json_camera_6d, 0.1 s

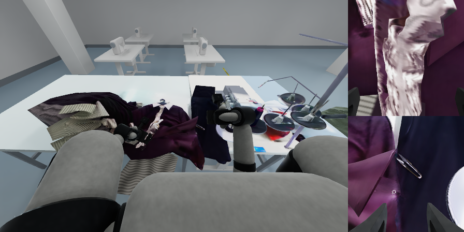R 201 6 605, -6 2 100, 100 -4 6, 37. L -191 132 736, 24 28 93, 87 36 -33, 89. Base. Camera 706, 0 -71 -70
{"right": {"position": [0.201, 0.006, 0.605], "rotation": [-0.042, -0.999, 0.016, 0.997, -0.041, 0.059], "gripper": 0.037}, "left": {"position": [-0.191, 0.132, 0.736], "rotation": [0.424, -0.892, 0.154, 0.873, 0.358, -0.333], "gripper": 0.089}, "base": [0.000, 0.000, 0.000]}

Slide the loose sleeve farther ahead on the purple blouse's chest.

{"right": {"position": [0.201, 0.006, 0.605], "rotation": [-0.043, -0.999, 0.015, 0.997, -0.042, 0.060], "gripper": 0.036}, "left": {"position": [-0.193, 0.135, 0.742], "rotation": [0.429, -0.888, 0.164, 0.873, 0.362, -0.326], "gripper": 0.089}, "base": [0.000, 0.000, 0.000]}
